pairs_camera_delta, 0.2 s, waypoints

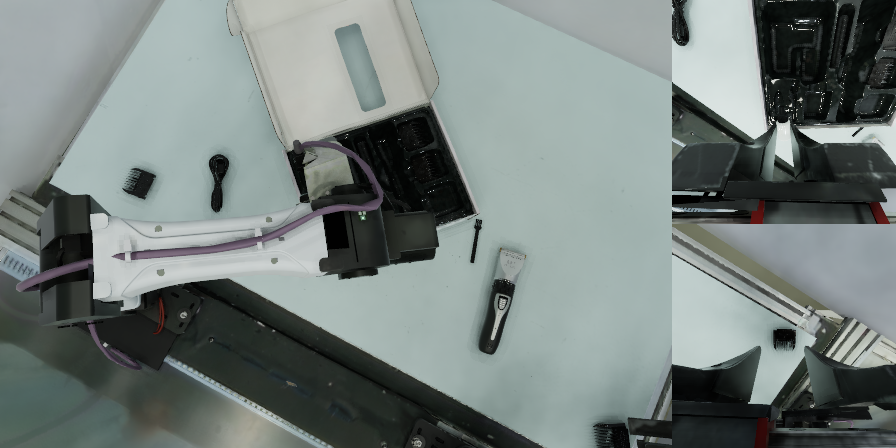R 455 335 631, 56 12 82, 4 98 -17, 70. L 4 15 648, -12 -24 96, 94 -33 3, 21. Camera 757, 0 -17 -99

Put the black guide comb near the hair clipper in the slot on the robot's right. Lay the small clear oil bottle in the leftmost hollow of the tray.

R: position x=+0 y=+0 z=+0 rotation rx=+0.0 ry=-0.1 rz=+0.0 grip=+1 | L: position x=-5 y=-2 z=+1 rotation rx=+1.2 ry=-1.3 rz=+0.1 grip=-12
